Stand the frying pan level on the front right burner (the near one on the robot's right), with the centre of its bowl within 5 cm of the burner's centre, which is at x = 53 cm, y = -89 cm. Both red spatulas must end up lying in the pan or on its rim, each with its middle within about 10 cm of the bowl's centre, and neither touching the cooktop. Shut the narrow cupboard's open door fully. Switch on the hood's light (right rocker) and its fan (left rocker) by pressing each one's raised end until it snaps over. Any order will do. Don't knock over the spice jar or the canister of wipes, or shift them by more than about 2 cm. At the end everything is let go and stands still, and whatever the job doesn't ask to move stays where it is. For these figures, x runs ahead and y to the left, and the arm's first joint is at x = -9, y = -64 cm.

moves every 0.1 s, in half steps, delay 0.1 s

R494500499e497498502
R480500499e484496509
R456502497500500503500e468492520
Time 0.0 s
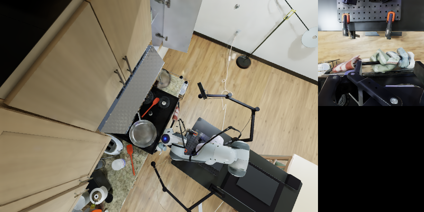C575 R541873271531595502446519418089e627771237

R424504492499502506500e444488532
R392506488497504510500e418486547
R361512483494506509500e392486561
R336522476492506510500e368490573
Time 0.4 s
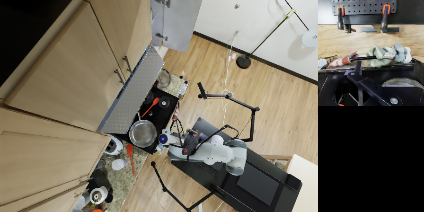C575 R530873271526596502445516418089e620770241

R314536469490510510500e345500582
R296550460488512511500e325514589
R282566455485514510500e311532589
R272584450484518511500e300552587
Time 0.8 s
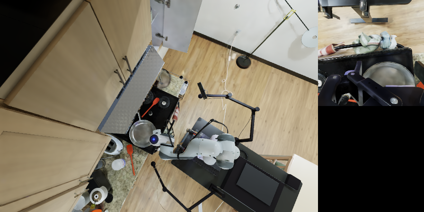C575 R504879265518598496441508419089e601771251

R268602448482520510500e292576583
R268620441481524511500e291600578
R270636437478528511500e295622570
R334604455485522506500e349600550
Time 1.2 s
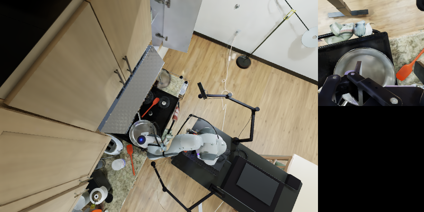C575 R473894256510598486433496426089e576779261

R340616453485524506500e358616541
R341628448485526506500e364632532
R333650439483532507500e361658524
R336678434480536507500e362682519
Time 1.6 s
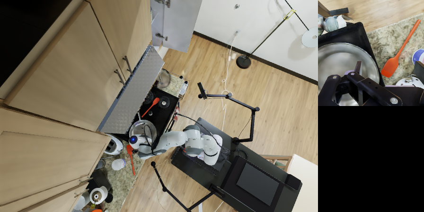C575 R452912248504597476425487435089e556796267

R350696437481540504500e373698511
R368702444482540503500e391706501
R385698451484540502500e412704493
R405688459487540502500e434698486
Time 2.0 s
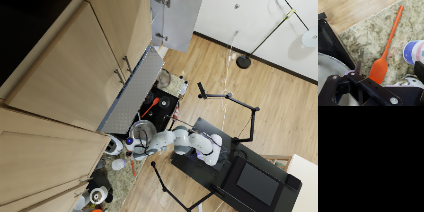C575 R437937239498595467416481449089e542817268

R423676466488538501500e452684480
R440660474491536501500e468668479
R452640480493532500500e480648475
R462616485494528502500e488626476
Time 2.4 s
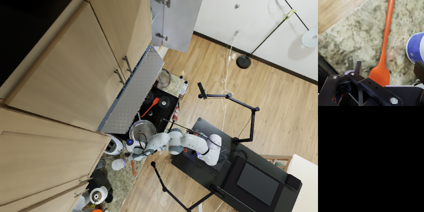C575 R429962233492592462409478466089e534841267

R470590492497522502500e495600479
R475558496498516501500e497572482
R479532498500512500500e500546486
R482512498501508502500
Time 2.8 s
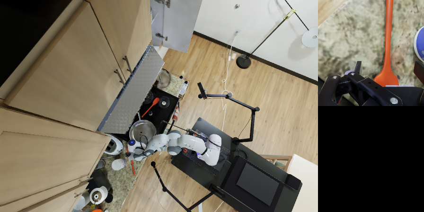C575 R427976232488591460406477475089e533854265

R484504499
R490502500
R493504500
R493506500
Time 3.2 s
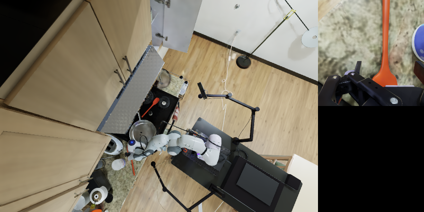C575 R426976232487591460406476477089e533855265

R494506499
R496506501
R498504501
hold
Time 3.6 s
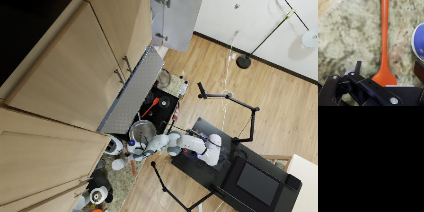C575 R425977231486591461405476478089e533856264

hold
hold
hold
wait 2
R500506500502500499465
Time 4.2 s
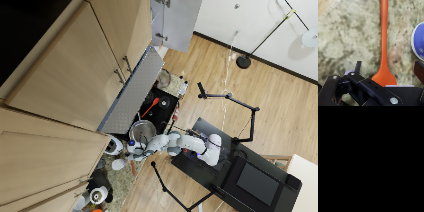C575 R425977231486591461405476478089e533857264

R496510498502500499465
R493516497502500499468
R492518496500500497477
R492520496500498497487
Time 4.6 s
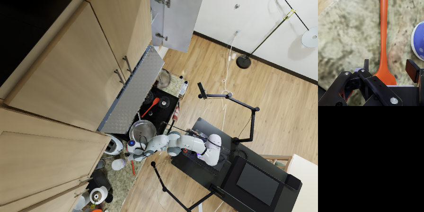C575 R424978231486591462406476478061e533858263

R492522496
R492520496
R492520496
R492520496
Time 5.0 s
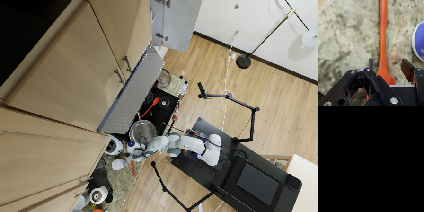C575 R423980230486591462405476478053e534863261

R493518497
R496518501
R498520501
R500520503
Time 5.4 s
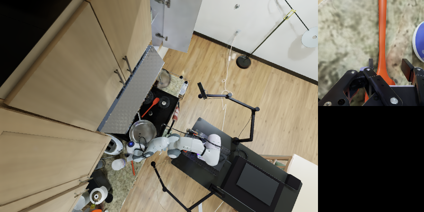C575 R422983229486591462405476478053e534867259

R502520503
R502522503
R502516503
R502516503
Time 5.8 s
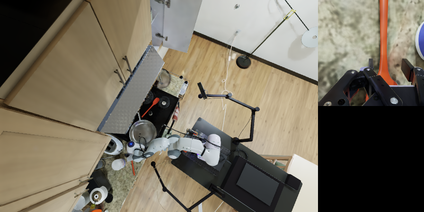C575 R422986229486591462405476478053e535872257

R502516503
R502514503
R502516503
R502518503e513540476
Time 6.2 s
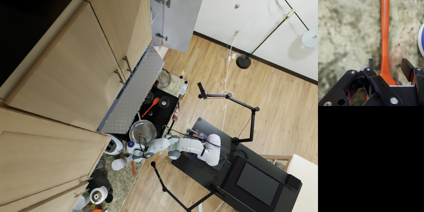C575 R422987229486591462405477478053e536875255

R502514503e511532480
R502514499e517546476
R501514494e516538481
R502510496
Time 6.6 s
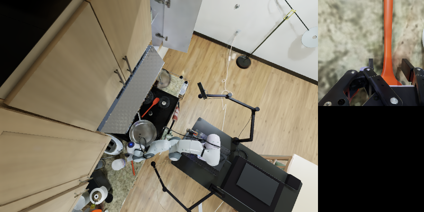C575 R422990230486592464405477478053e538881252

R503516498494498499500
R509520499494498502500
R512520499
R512520499
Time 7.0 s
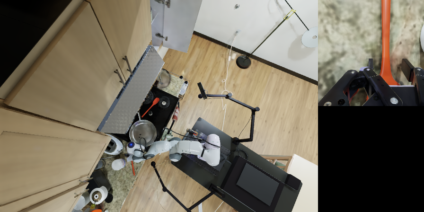C575 R421990230485592464405476479053e538882251

R500500500500500500500
hold
hold
hold
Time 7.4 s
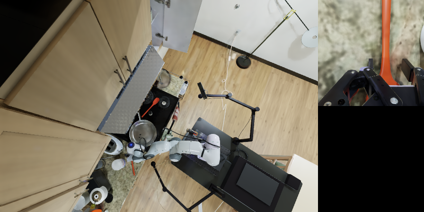C575 R421990229485592464405476477053e538882251

hold
hold
hold
hold
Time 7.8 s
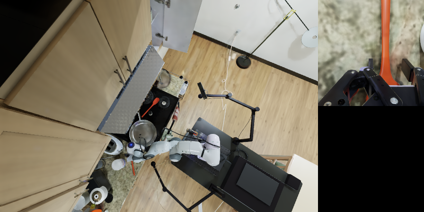C575 R421990230485592464405476479053e539882251

hold
hold
hold
R502500499500498500479
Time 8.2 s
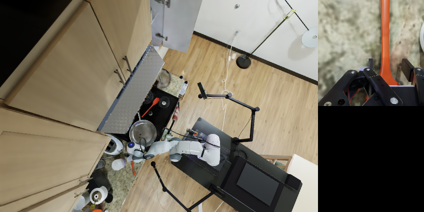C575 R421990230485592464405476479053e539882251

R502500499500498500479
R502502499500498500470
R504504499500498500480
R504504499500498500470
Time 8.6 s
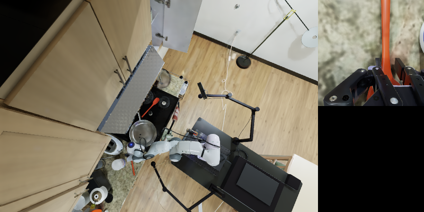C575 R421990230485592464405476479026e539882251

R504504499500500500479
R503504498500500500479
R503504498500500500479e500498500
R504498499e489472508
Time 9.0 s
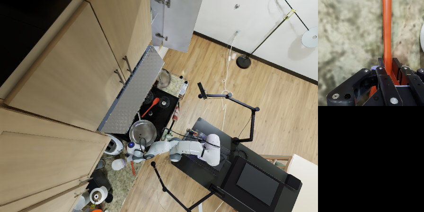C575 R421990230485592464405476479021e538882251

R504492499e482456513
R504464499497500500490
R503436500494500502490
R507402503490498500490
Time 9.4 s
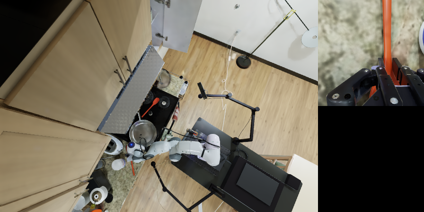C575 R420989230483592464405475479021e537879252

R512376504489498498490
R517358500489496498490
R524350496489496498490
R530342491490498497490
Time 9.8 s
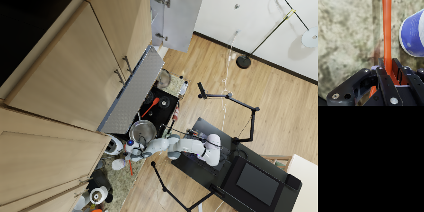C575 R417973232481590460406472481021e533860258

R535338487493500497490
R537330486495504496490
R538326485498506497490
R550334502498518494490
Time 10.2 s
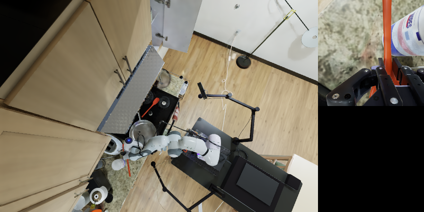C575 R416954232480588457406471483021e533843262

R560346516498530494490
R576392539498540494490
R590434554498548494490
R598474566498550494490
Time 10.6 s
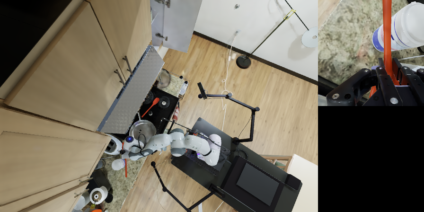C575 R418934236474587459404471498021e538824265

R600494566498552494490
R598500566498554494490
R594496564498554494490
R590492562497552495490
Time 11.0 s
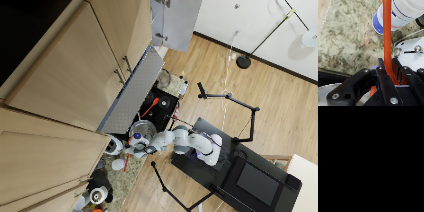C575 R427936248465587465407473525021e543814269

R586488559498552497490
R583488559498552497490
R581488556498552497490
R578486552496552498490
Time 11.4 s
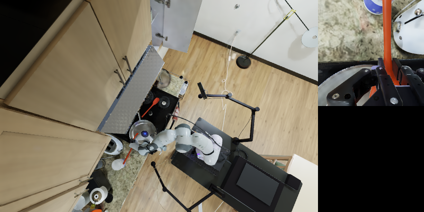C575 R435938261458587475417474550021e546809272

R576486552496552498490
R574490550496550498490
R572496550494550499490
R554492528496534501490
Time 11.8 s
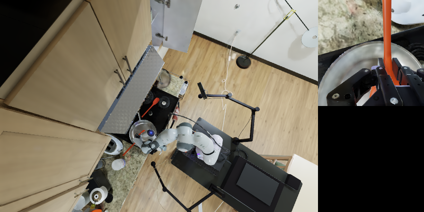C575 R445942274453588488436476573021e549807274

R548508520496526501490
R541524517496522501490
R528520505497516502490
R521538502497512502490
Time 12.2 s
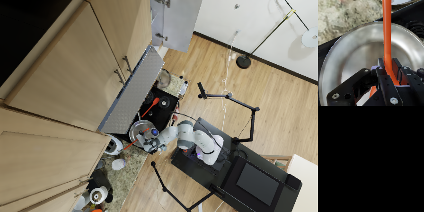C575 R451945280453588493445478581021e550807278

R514550500498508504490
R507536493
R501540492
R493534490499496506490
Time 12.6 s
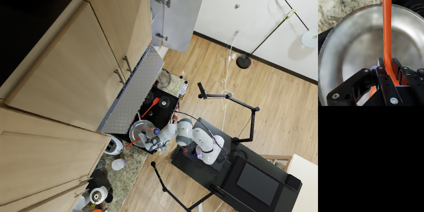C575 R456954283454588495451479584021e549813284

R486530490500494507490
R480522489500494507490
R479516488500494507490
R478510486500494507490
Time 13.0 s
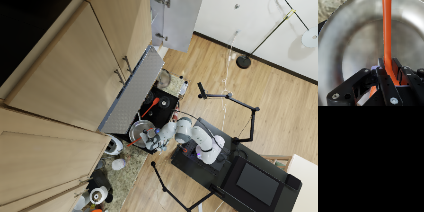C575 R458961285454589495451480585021e548819288

R477506484500494507490
R477502484500494507490
R478502486501494509490
R481502487500494507490
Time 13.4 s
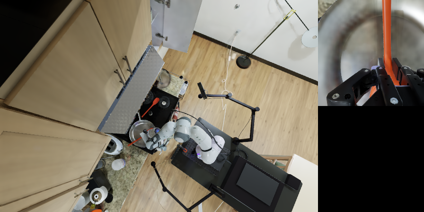C575 R458964285454589495451480585021e548822289

R482504488500494507490
R484504487500494507490
R485504486502494506490
R485502486501494504490
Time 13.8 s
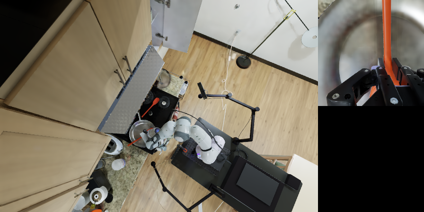C575 R458965286453588495451479585021e548823290

R487502485501494504490
R487502485501494504490
R487502485501494504490
R488500486
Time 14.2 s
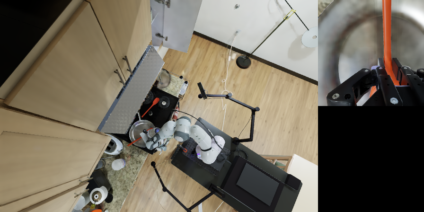C575 R457965286453588495451478584021e548824291

R489498488
R493496490
R495492493
R497492495
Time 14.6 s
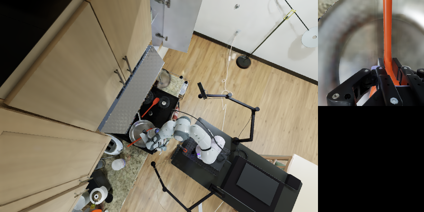C575 R456966284452587494449478583021e548826292

R499492498
R498492501
R501492504
R501492504
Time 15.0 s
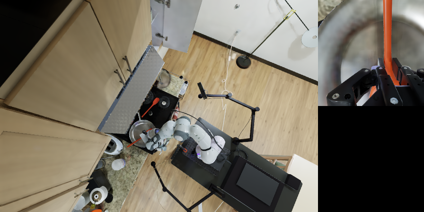C575 R456966284452587494449478583021e548826292

R501492504
R500494503
R501494502
R501494502
R503494500
R503496500
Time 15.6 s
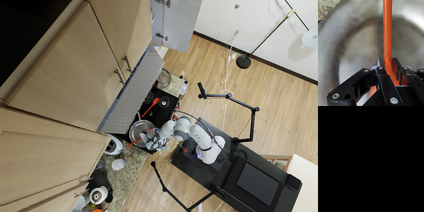C575 R456965284451587494449477583021e548826292

R503498498
R505500497
R505502497
R505502497
R505500497
R505500497
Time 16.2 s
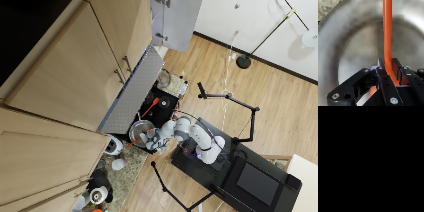C575 R456965284451587494449477583021e548825292

R503500498
hold
hold
hold
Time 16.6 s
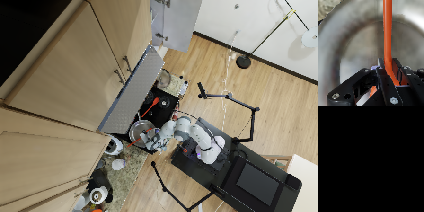C575 R456965284451587494449477583021e548825292

hold
R500500500500502500519
R500498500500502500519
R500498500500502500519
R500498500499502498511
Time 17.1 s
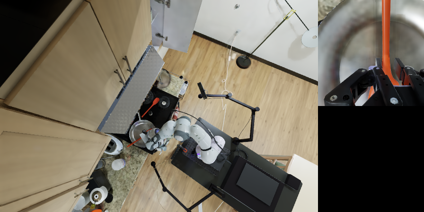C575 R456965284451587494449477583038e548825291

R503470508
R506442515498498497500
R512408541498494494500
R519382562499492491500
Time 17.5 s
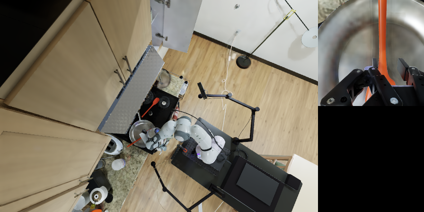C575 R456961285452587493449478583040e549821291

R528400581499492488500
R532426587499492488500
R537456587499492488500
R530484560500492490500
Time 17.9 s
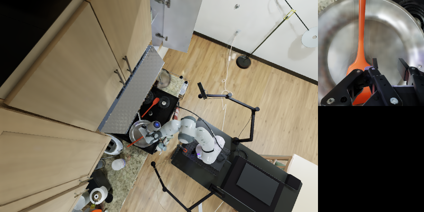C575 R458946298455589491445481581040e555807287

R525502560500490490500
R520510564500486490500
R519514579500486490500
R508512567501488494500
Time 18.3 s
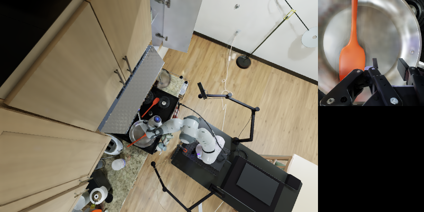C575 R463944307461591489443485581040e558803287

R506512574501486494500
R506512579501484494500
R510514591500484493500
R505516577501486494500
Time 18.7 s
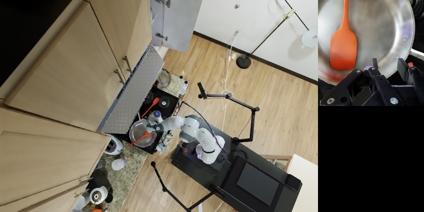C575 R466943320465593488440488579040e559803289

R505520580501484494500
R505524584501484494500
R507530593500482493500
R504532578501486494500
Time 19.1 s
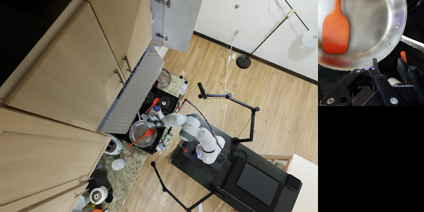C575 R469941329468594486437490577040e560804291

R503534584501486494500
R505536587501484494500
R507536597500482493500
R503536584501484494500
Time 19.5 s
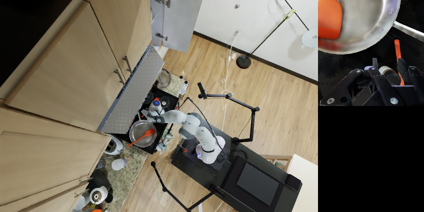C575 R472941340472595485434493575040e561807295

R503536588501484494500
R506538591500484493500
R507538600500482493500
R505538584501484494500
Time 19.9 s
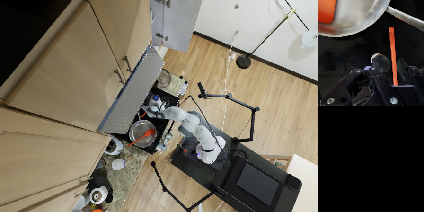C575 R474941353477596483430496572040e561812299

R506544589501484494500
R508550592500484493500
R509554604501484492500
R507552586501486494500
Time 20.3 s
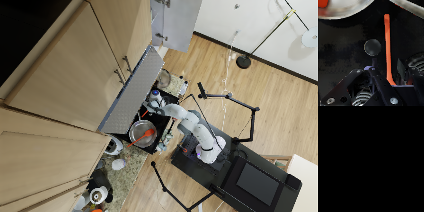C575 R477941362481596481428499569040e560818303

R501580568502486496500
R496606549500486497500
R494610536500488497500
R492622523502490499500
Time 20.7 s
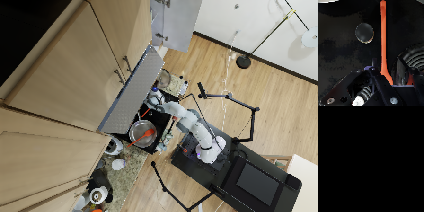C575 R478946370483597480426501567040e559827306

R492624513502490499500
R491614509503490500500
R490606507503492500500
R489596508506492501500
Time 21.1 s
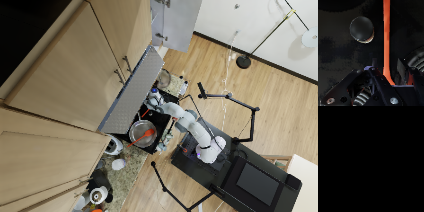C575 R477959370485597479425503567040e557838308

R490586510506492501500
R494572512507494503500
R495568513505494504500
R498562514505494504500
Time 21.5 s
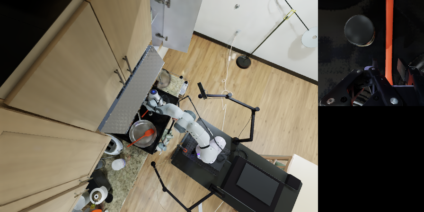C575 R476966368486597479425503566040e556844308

R496560512504494502500
R498560511504494502500
R498560511504494502500
R499560508504494502500
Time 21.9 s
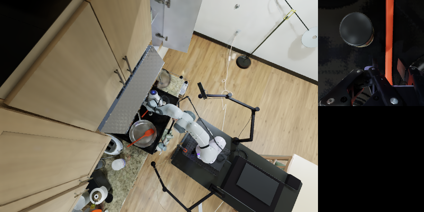C575 R475969369486597479425503566040e556847308

R501558509504496502500
R501552509504496502500
R502546510504496502500
R501540512504496502500
